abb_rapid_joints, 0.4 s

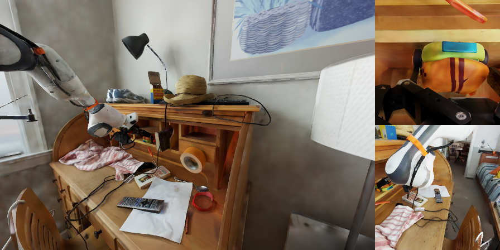R joints -1 39 20 -109 38 207 -40, 776 104 196, 80 4 -60, -5 100 -1, 88. Camera 318 -598 435, 77 61 -19, 62 -79 1
MoveAbsJ [-1.2,38.8,19.5,-108.9,38.4,206.7,-39.6], vmax, fine, tool0;
g_MoveTo 87.6;

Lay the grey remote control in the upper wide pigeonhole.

MoveAbsJ [-1.6,38.5,19.9,-109.1,38.1,206.9,-39.3], vmax, fine, tool0;
